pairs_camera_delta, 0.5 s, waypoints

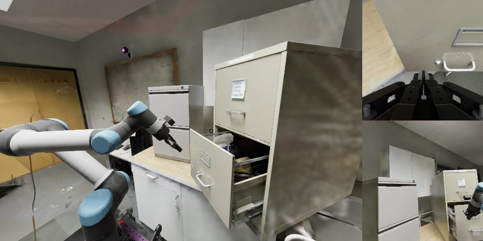R -13 142 669, 63 68 38, 33 21 -92, 2. Camera 642, -4 -97 -22

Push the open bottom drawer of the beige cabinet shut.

position x=+61 y=-35 z=-43 rotation rx=+2.8 ry=+1.1 rz=-7.9 grip=-2
